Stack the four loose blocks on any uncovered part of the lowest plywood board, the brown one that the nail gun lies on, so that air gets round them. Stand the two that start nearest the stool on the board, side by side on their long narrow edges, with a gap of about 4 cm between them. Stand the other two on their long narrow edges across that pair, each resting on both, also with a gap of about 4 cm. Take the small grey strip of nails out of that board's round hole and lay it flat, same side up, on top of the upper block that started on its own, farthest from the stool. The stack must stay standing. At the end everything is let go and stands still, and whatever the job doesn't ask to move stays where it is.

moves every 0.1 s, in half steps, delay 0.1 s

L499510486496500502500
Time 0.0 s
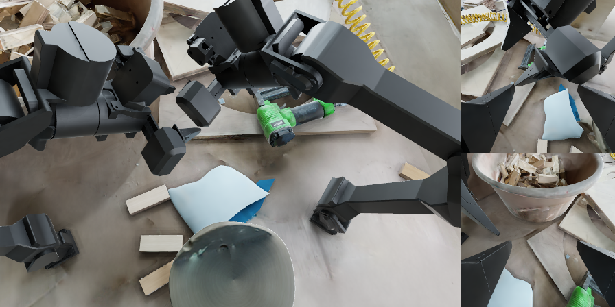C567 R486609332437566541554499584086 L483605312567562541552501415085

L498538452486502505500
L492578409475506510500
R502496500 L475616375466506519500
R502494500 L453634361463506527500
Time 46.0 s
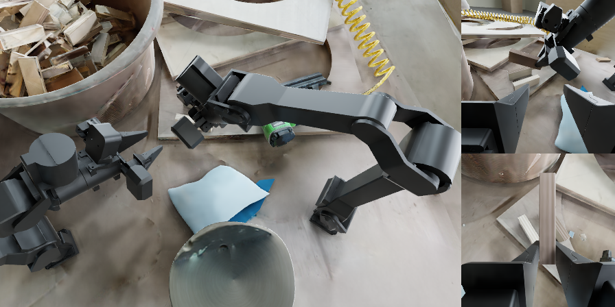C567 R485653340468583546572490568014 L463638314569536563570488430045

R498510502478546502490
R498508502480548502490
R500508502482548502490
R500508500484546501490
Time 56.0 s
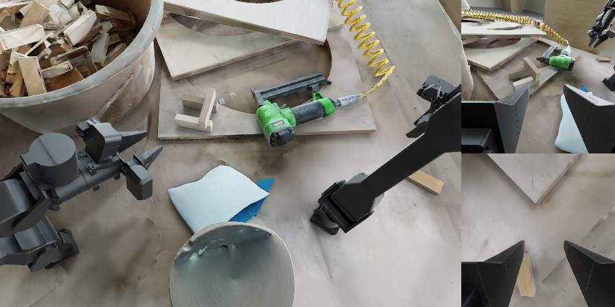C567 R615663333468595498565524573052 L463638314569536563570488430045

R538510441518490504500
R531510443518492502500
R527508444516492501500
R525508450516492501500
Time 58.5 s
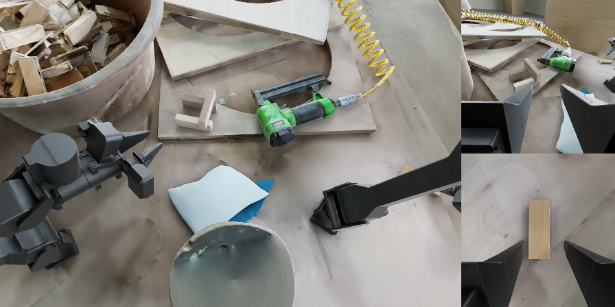C567 R628670305466591523554499584052 L464639316569535564571488430038

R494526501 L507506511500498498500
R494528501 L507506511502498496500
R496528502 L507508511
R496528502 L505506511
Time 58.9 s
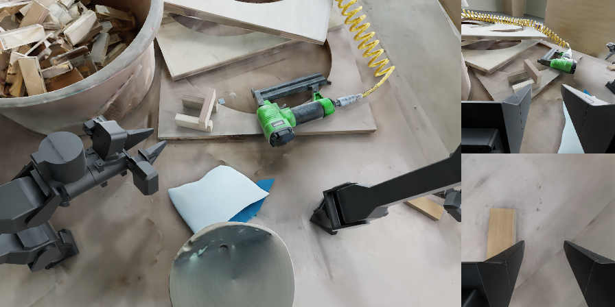C567 R626676305465591523554499584052 L465640318569533565571487431039

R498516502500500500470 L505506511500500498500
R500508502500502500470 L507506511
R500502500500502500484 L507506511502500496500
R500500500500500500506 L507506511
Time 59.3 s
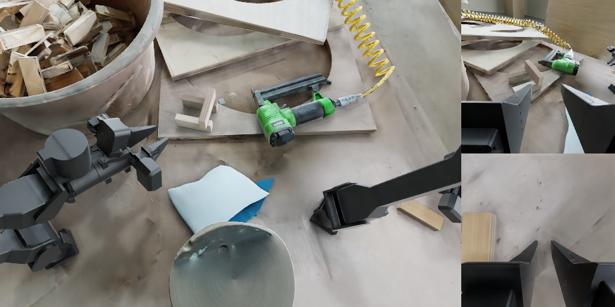C567 R626678305465591523554499584022 L466641320569531565571487431039

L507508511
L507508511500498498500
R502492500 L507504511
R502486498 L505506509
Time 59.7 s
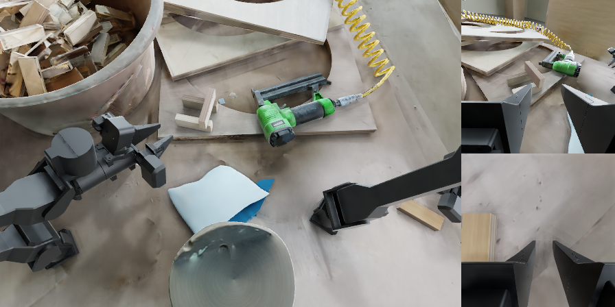C567 R626678305465591523554499584022 L468643322569530565571486431039

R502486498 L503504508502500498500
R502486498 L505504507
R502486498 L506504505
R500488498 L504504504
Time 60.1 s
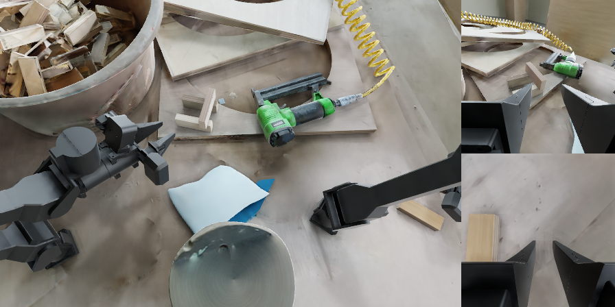C567 R627675305465591523554499584022 L468644324569529566571486431039

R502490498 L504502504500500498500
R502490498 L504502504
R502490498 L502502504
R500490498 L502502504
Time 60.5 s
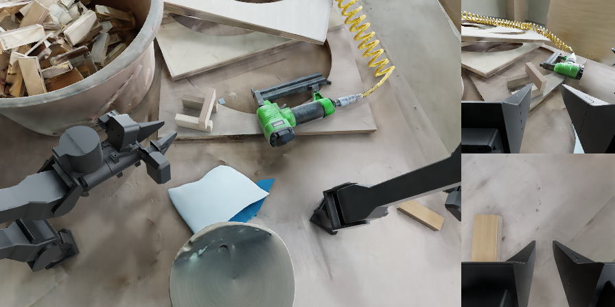C567 R627673305465591523554499584022 L469644325569528566571486431039

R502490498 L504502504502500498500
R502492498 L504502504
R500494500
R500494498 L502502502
